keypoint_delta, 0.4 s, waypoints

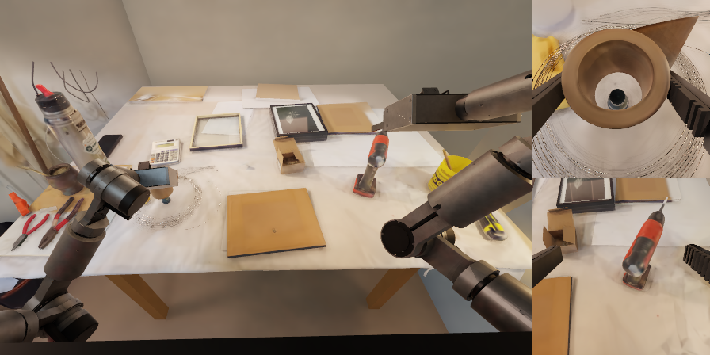R 287 273 441, -1 65 76, 100 0 2, 92. L -328 492 488, -12 75 65, 98 0 18, 63. Base. Head 0 45. Camera 573, -1 69 72, 100 1 0

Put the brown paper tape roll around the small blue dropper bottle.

R500500500 L500506500487499498512499502 B500500500 E500499
